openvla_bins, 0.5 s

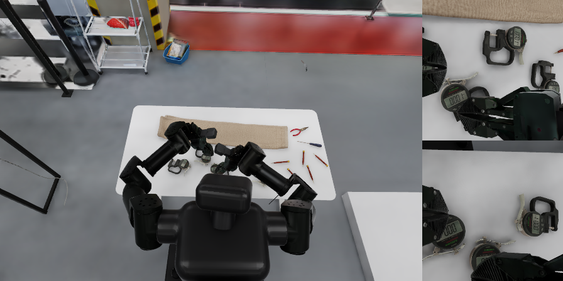R 30 172 1360, -52 44 73, 19 -77 61, 0. L 3 74 1375, 48 52 70, -19 85 -49, 0. Camera 1304, 1 -50 -86

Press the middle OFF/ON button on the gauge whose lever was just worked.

128 129 129 128 128 128 0 128 128 128 128 128 128 0
